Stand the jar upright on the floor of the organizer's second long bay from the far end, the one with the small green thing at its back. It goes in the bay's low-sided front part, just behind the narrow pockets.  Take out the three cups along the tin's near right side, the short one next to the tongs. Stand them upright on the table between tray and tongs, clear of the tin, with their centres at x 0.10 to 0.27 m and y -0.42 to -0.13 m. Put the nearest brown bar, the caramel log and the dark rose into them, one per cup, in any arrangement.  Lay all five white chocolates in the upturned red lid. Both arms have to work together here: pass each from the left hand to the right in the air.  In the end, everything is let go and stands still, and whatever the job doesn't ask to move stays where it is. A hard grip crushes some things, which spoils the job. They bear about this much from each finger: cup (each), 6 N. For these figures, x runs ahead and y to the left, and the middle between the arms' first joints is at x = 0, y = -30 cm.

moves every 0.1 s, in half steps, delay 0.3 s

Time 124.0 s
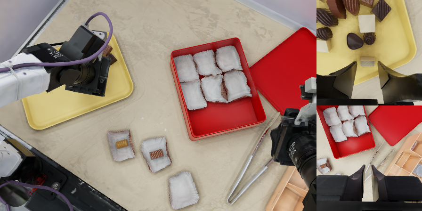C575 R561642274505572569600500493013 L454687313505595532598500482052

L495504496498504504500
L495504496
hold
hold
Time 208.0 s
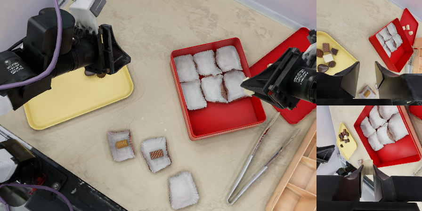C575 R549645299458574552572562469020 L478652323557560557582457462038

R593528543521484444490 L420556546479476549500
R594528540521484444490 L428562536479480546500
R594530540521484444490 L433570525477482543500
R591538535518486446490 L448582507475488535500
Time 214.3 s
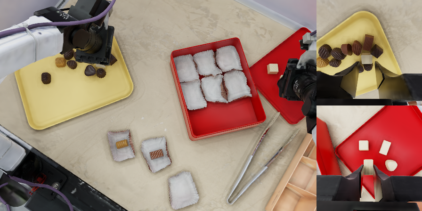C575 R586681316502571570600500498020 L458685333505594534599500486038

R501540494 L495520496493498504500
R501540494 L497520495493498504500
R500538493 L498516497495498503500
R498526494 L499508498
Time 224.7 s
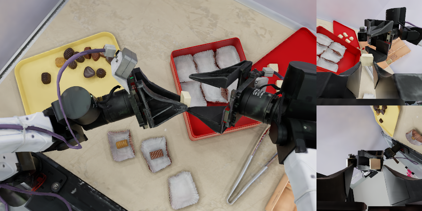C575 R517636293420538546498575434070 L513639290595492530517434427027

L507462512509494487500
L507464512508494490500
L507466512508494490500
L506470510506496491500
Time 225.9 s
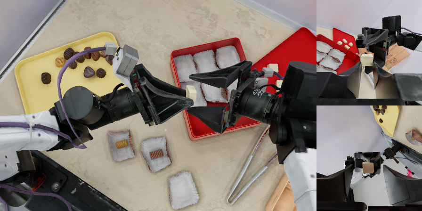C575 R517637293420538546498575434070 L516635291594486532516436425027

R501498502500500500460
R500498500500500500486
R502496499500500500491
R502498499500500500493
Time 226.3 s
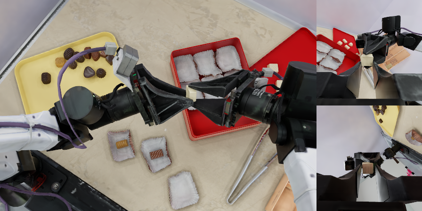C575 R517637293420538546498575434030 L516635291594486532516436425027

R502498499500500500493
R502498499500500500493
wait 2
L498500501500500500514
L498500501500500500514
L498500501500500500511
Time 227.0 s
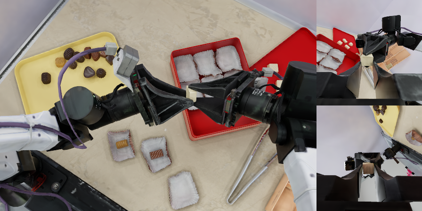C575 R517637293420538546498575434026 L516635291594486532516436425027

hold
R500496500
R500496500
R498496501 L471498499499502503500
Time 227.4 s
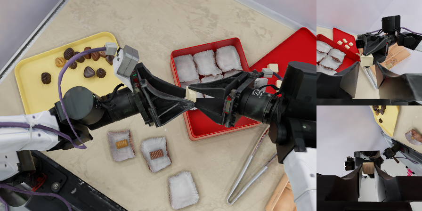C575 R517637293420539546498575433026 L516635291594486532516436425040

R500496500 L440498498500502504500
R500496500 L437500497502502506500
R525502503504500483490 L435524506503506519500
R550510504505502466490 L451556512504510536500
R570516506503502453490 L451584524507512552500
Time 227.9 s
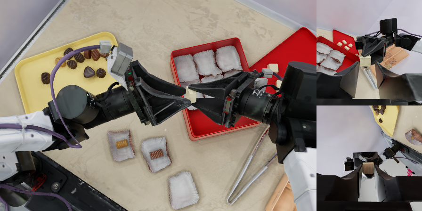C575 R517637293420539546498575433026 L512631292593483532515437424040

R588532504501504445490 L449588525510516560500
R592548496494504442490 L451584524512518561500
R590558493492504439490 L453576523514522560500
R588556489492502439490 L451576519514522560500
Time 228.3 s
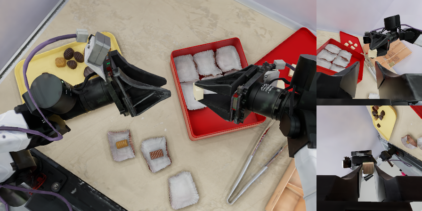C575 R522634294425546548508578438026 L503631296594490532521442421040

R589550491494502438490 L447578517513522562500
R593546493494504438490 L444574516512522561500
R598546495494504438490 L442572517512522561500
R599544496496504437490 L439576520512522561500
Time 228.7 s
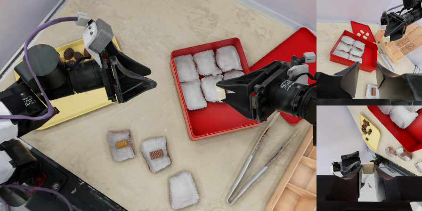C575 R534638295440563550527574439026 L496638304595511528530456416040

R602544497496504437490 L439582520511522562500
R602542497496504437490 L435582517508522561500
R603538499497506436490 L434578516508522558500
R607536501498506437490 L432572517508520558500
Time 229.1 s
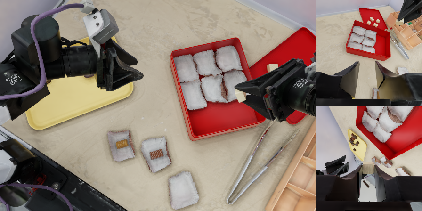C575 R545642295460576551546565439026 L489642310591531526534473410040

R609532504500506436490 L432570517510520557500
R613528507502506435490 L431568522510518557500
R612526510503506434490 L426566525511516559500
R613526507505506433490 L425564528511514559500
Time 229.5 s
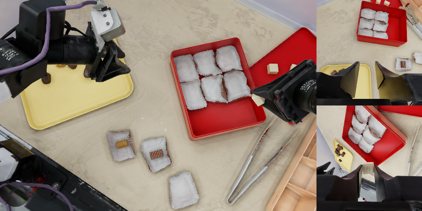C575 R557646294481584550562550439026 L482649316583551523532490406040

R613522507505506433490 L423562527511514559500
R614510508509508433490 L424562526510512557500
R615494510512508433490 L424562526510512557500
R608492514514508437490 L432568519503510553500
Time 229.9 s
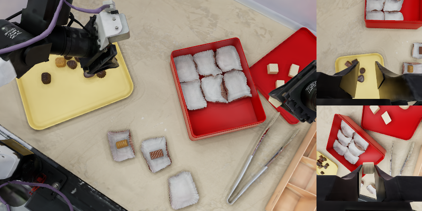C575 R569653295503587550573532440026 L474655322570568523526506404040

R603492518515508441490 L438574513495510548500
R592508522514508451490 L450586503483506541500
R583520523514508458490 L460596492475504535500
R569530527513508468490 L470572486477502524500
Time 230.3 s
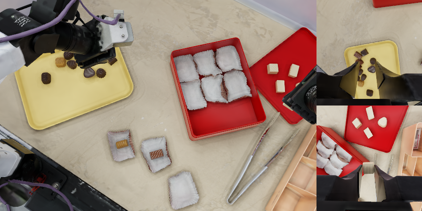C575 R580659295524583550579513441026 L467662328554581525518518403040

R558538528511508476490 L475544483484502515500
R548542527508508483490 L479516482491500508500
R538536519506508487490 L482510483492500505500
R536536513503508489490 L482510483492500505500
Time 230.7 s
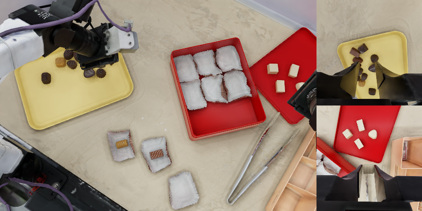C575 R588664298535577553581503441026 L464674329542589518513514402040

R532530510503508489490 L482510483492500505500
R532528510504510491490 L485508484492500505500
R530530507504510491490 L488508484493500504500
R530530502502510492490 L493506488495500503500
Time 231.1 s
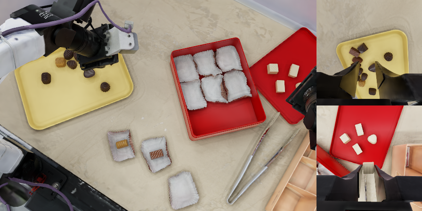C575 R590669301537575555581502442026 L463675329541589518513513402040

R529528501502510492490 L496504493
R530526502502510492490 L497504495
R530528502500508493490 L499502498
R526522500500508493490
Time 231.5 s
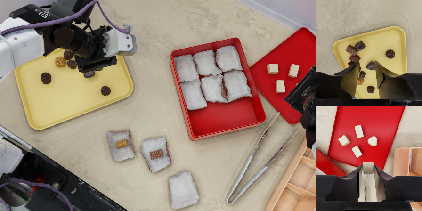C575 R591672302538574556581502442026 L462675328540591515512511401040

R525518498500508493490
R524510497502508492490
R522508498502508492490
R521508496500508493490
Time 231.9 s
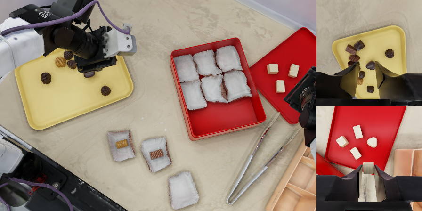C575 R592675303538574555581502442026 L461675327539591515512511401040

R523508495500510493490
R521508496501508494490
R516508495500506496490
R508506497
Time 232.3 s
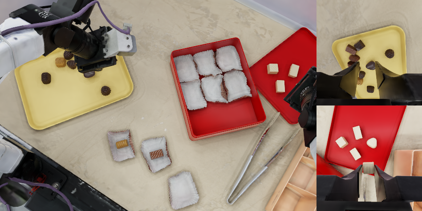C575 R592675303539573556581502441026 L461675327539591515512511401040

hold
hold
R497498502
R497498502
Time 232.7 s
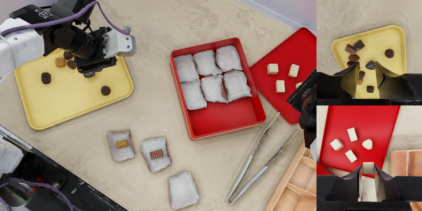C575 R595676302542573554579499439026 L461676327539591514512510401040

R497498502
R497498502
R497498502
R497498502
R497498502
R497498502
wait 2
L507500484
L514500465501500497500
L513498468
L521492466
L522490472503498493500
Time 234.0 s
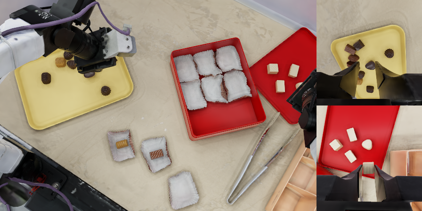C575 R595676302543572554579499439026 L461676326539591514513510401040

L522494467501498494500
L518496477
L518494484
L516496485
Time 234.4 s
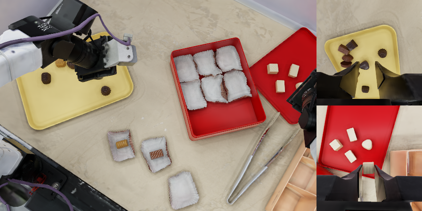C575 R595676302543572554579499439026 L462676321539591514512510401040

L516496480
L516494480
L515494483500496496500
L515496483
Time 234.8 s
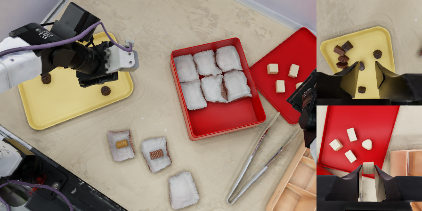C575 R595676302543572554579499439026 L463676318540591514512510401040

L513496487
L514496491
L511496495
L511496498
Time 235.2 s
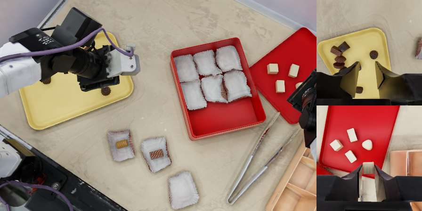C575 R595676303543572554579499439026 L464676315540590514513510401040

L509496499
L509496499
L509496499
L507496500
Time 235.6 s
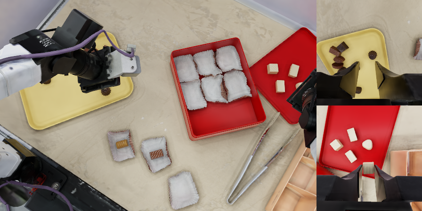C575 R595676303543573554579499439026 L464676315541590514513509401040

L503498501
hold
hold
hold
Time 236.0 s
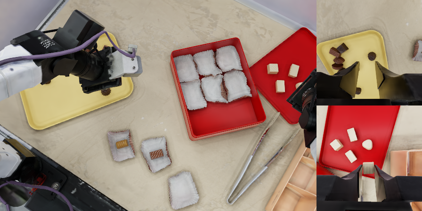C575 R595676303543573554579499439026 L466676314541590514514510401040

R502520499 L498518497496500505500
R502536499 L497534492491500508500
R500538500 L497536492489500509500
R499546498 L495546489486502511500
R498546497 L493546488486502511500
R500542496 L493544488486502511500
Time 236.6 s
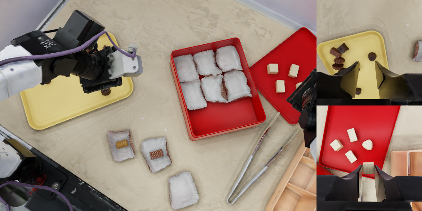C575 R595677303543572554579499439026 L466676314541590514514509401040

R499536498 L493542488488502510500
R501530497 L494534490489502509500
R499528498 L494532490491502508500
R500528496 L494530490490502506500
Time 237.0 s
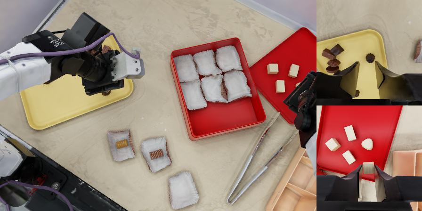C575 R595681303542573554579499439026 L465681313537592510514505401040

R497530495 L494530490490502506500
R498532494 L493532488489502509500
R497532492 L491532486489502509500
R498530494 L493528488491502508500
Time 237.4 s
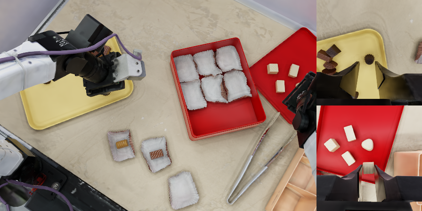C575 R595683303543572554579499439026 L465683313535593507513503401040

R497526495 L494524490492502505500
R497522495 L494520490493502504500
R498518494 L495518492493502504500
R498518494 L494518490493502504500
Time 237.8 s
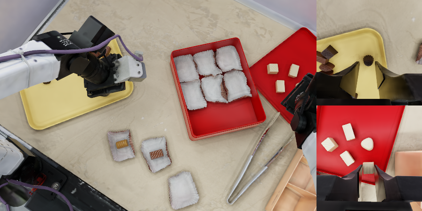C575 R595685303543572554579499439026 L464686313534594505513501401040

R498516494 L495516492493502504500
R498508497 L495514492493502504500
L496508493
L498504494
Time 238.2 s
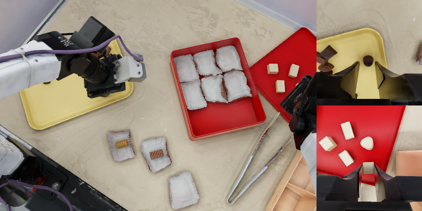C575 R595686303543573554579499439026 L464686312533594505513500401040

L500500496
L500500496
L500500496
L498500497
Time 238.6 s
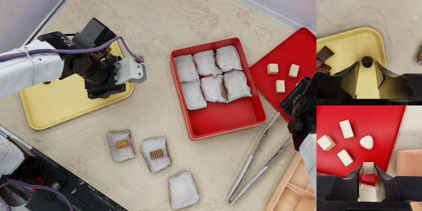C575 R595687302543572554579499439026 L464688312532595503513499401040

L498500497
hold
hold
hold
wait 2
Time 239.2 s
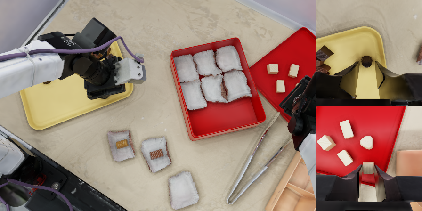C575 R595687302543572554579499439026 L464688312531595502513498401040

hold
R500500500500500500515 L503498501500500500480
R500500500500500500515 L503498501500498500480
R500500500500500500513 L503498501502498499486
L501498502502498499495
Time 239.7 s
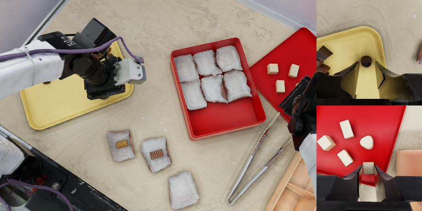C575 R595687302543572554579499439027 L464688311531595502513498401037

L501498502502498499495
L501498502502498499495
L501498502502500499505
R497470495 L501468502
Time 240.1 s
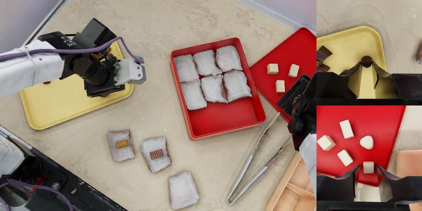C575 R595687302543572554579499439040 L463688311531595502513498401025

R494440490 L501436502
R490412485 L504408502
R490380485 L508388505
R483362485506496498500 L515398483502498499500
R475358483508490497500 L518416460
R456380468506480498500 L529448434495494503500
R441402459502472499500 L537466427498490504500
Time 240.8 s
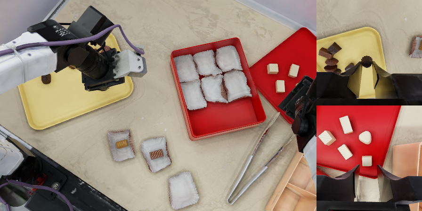C575 R594681299542575552579498439040 L465677313533594503512499401025

R431422454500466500500 L541478429500484504500
R426440447496462500500 L543484433502482503500
R425448445496460500500 L543490437504478502500
R425448445496460500500 L544490439506478501500
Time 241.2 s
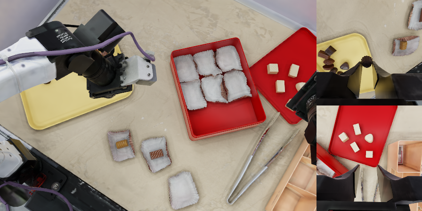C575 R589664296539571558583501444040 L472670303533594500509497400025

R444460460497468499500 L531490464507480500500
R443456462499468498500 L538490467508480497500
R441458459497468499500 L545490467510480496500
R430456449494464499500 L558490454508480495500
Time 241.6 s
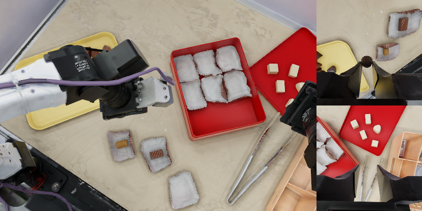C575 R580656288529572563591501458040 L479669290530595499512496401025

R443460458497470499500 L552490467508484495500
R442458456499468498500 L557490471508482495500
R441462452497466499500 L562490471508480495500
R433460446496462500500 L573488459510480494500
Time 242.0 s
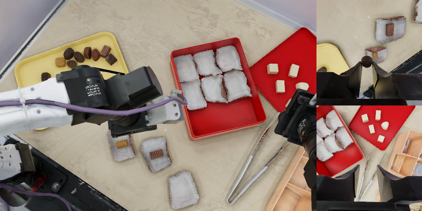C575 R572650283520572567596500471040 L484669280529596501515496401025

R443466458496470500500 L560490467509484492500
R461478472497478499500 L561490469509482492500
R479494485496488500500 L562488468509480492500
R487500491496492500500 L574488456509482492500
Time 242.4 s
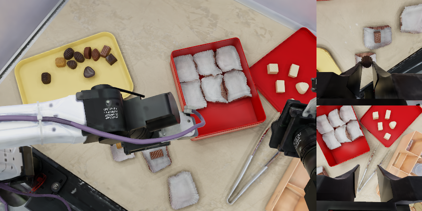C575 R565643277511571569599500484040 L491669272528596502518497402025

R491498494498494501500 L560490464507486493500
R491496496 L556490465507484493500
R493496497 L559490465507482493500
R494494499 L570488454507482493500
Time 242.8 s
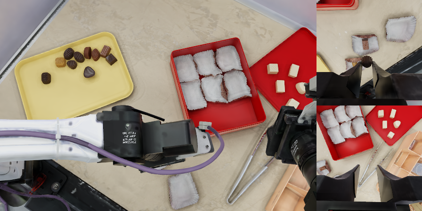C575 R562642275507572569599500489040 L498669263528596504521498402025

R497494499 L554492461507486496500
R498494501 L547496466508484497500
R500492500 L541496474509482499500
R501492502 L544494472508484497500
